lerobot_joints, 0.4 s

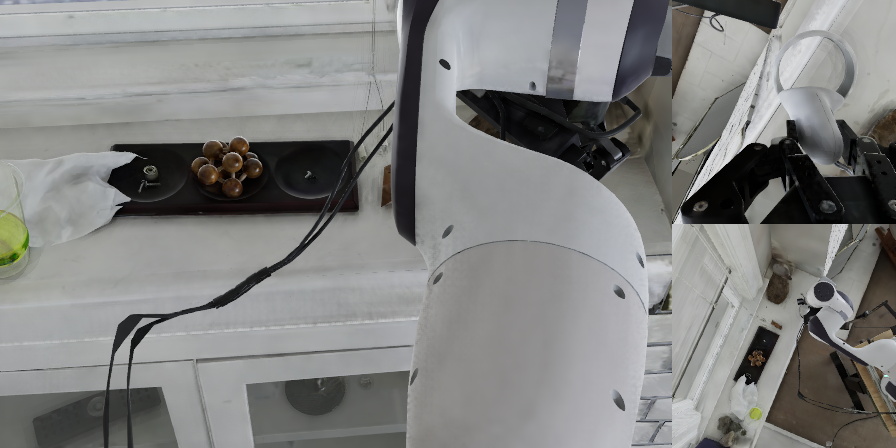R joints -31 21 -39 -74 8 98 39, 610 305 130, 14 -4 -99, 29 96 0, 34. Camera -9 117 748, 52 40 -75, 61 -79 1
{"j1.pos": -31.0, "j2.pos": 20.8, "j3.pos": -39.3, "j4.pos": -74.0, "j5.pos": 8.1, "j6.pos": 98.4, "j7.pos": 39.2, "grip.pos": 40}

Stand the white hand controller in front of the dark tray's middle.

{"j1.pos": -24.8, "j2.pos": 18.1, "j3.pos": -38.0, "j4.pos": -77.1, "j5.pos": 5.7, "j6.pos": 99.2, "j7.pos": 43.6, "grip.pos": 0}
